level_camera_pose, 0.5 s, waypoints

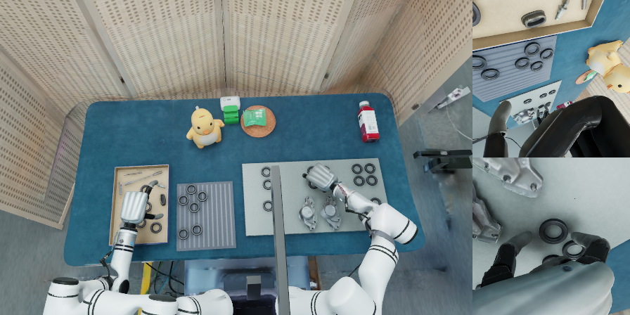R 325 1310 393, 14 98 15, -73 0 68, 54, tips 24 92 124, 19 137 143, -2 80 88, -16 86 79, -35 85 78. L -280 1164 290, 60 68 43, -16 -42 89, 102, tips -9 63 143, -4 154 153, 10 74 84, 22 85 73, 39 88 65. Camera 1342, 0 93 36, 100 0 0
R581828348514598515427500568054t500500500i500500500m500500500r500500500l500500500 L430791323560568543484458589102t500500500i500500500m500500500r500500500l500500500

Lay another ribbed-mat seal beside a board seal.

R561812341514598516427500568060t500501499i500499500
